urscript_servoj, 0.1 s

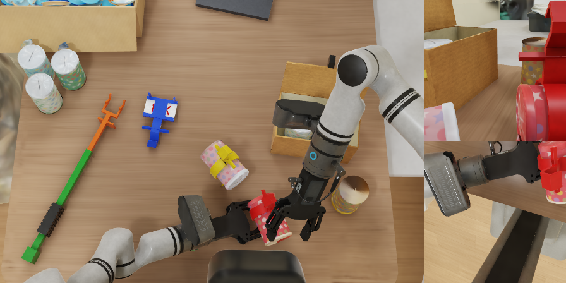R joints 72 84 -129 -56 121 107 30, 206 -83 258, -62 27 -74, 8 -91 -41, 62. L joints -17 -116 140 43 25 39 -37, 287 -51 17, 32 -87 -38, -94 -35 0, 41. Camera -6 51 1324, 34 0 -94, 1 -100 0
servoj([1.2581, 1.4652, -2.2535, -0.9701, 2.1072, 1.8705, 0.5237]) # right
rq_move(1) # right
servoj([-0.2950, -2.0279, 2.4427, 0.7452, 0.4298, 0.6875, -0.6433]) # left
rq_move(88) # left

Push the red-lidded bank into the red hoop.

rq_move(0) # right
servoj([-0.2919, -2.0279, 2.4436, 0.7489, 0.4303, 0.6858, -0.6419]) # left
rq_move(42) # left
